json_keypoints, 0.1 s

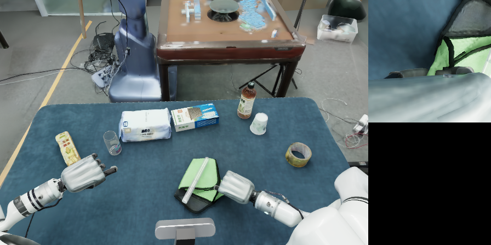R 325 -173 45, 25 16 -96, 44 86 26, 0, tips 0 106 108, -12 115 137, -19 82 91, -37 86 78, -52 84 64. L 339 233 190, 52 -32 -79, 40 -73 56, 34, tips -31 91 121, -28 120 155, -7 82 92, 3 93 75, 22 93 73. Camera -70 -14 910, 65 -2 -76, -4 -100 -1
{"right": {"points": [295.0, -192.1, 159.4, 320.3, -181.8, 42.1, 329.2, -164.6, 47.2], "thumb": [-0.2, 105.7, 108.4], "index": [-11.8, 114.8, 137.0], "middle": [-18.8, 81.9, 90.8], "ring": [-37.4, 85.8, 77.8], "little": [-51.5, 83.7, 64.0]}, "left": {"points": [276.6, 272.1, 285.2, 349.8, 213.7, 205.4, 328.3, 253.1, 175.2], "thumb": [-31.0, 91.4, 120.9], "index": [-28.2, 120.3, 154.7], "middle": [-7.3, 82.4, 92.2], "ring": [2.7, 92.8, 74.9], "little": [21.6, 92.6, 72.8]}}

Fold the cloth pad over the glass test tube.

{"right": {"points": [305.7, -172.4, 178.3, 324.7, -174.3, 59.4, 333.8, -156.2, 62.3], "thumb": [-0.3, 105.6, 108.8], "index": [-11.8, 115.0, 137.1]}, "left": {"points": [276.7, 272.2, 285.3, 351.1, 211.6, 207.1, 327.1, 255.6, 173.5], "thumb": [-30.9, 91.8, 120.2], "index": [-27.9, 119.5, 154.5]}}
